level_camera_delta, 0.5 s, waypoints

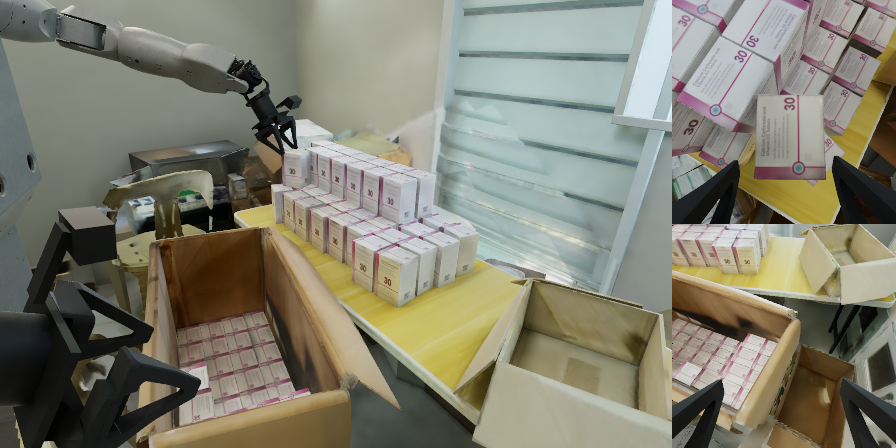R -144 238 263, 61 53 59, 69 1 -72, 89. L -131 264 1106, 51 83 -24, -43 0 -90, 69. Camera 457, 0 40 91, 100 0 0

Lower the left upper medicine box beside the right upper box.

R500500500500500500499 L507512493499501500501
